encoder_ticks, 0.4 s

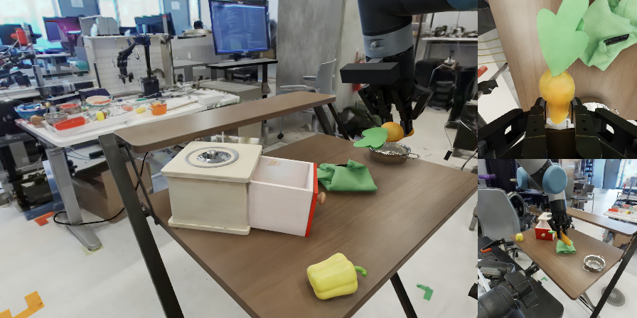R joints -191 -59 107 -136 -111 -95, 567 -60 139, -10 -34 -93, 99 -11 -7, 25. Camera 354 556 322, 69 -61 -39, -68 -73 -4
-122,1373,3271,504,790,970,25

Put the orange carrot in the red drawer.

-41,1346,3272,435,853,600,0
